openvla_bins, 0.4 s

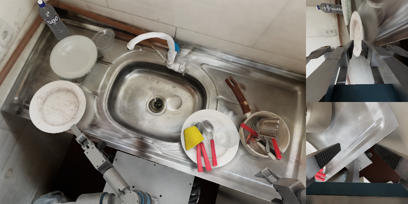R 412 314 797, 0 25 97, 50 84 -22, 93. L -297 109 838, -65 -53 54, 22 55 81, 22. Camera 912, 0 -26 -96

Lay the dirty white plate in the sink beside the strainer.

128 128 128 128 128 128 253 123 124 140 126 128 127 67
